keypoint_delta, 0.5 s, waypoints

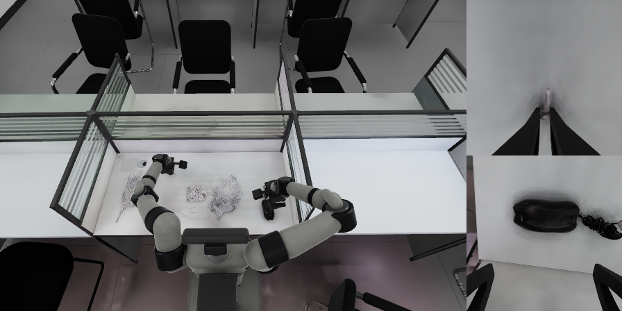R 203 1150 508, -1 100 0, -18 0 98, 89. L -357 1289 733, -1 100 0, 2 0 -100, 9. Camera 1302, 1 83 55, 100 -1 0

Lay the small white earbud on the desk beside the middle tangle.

R500500500501500495499500504 L503471496500500505500500496
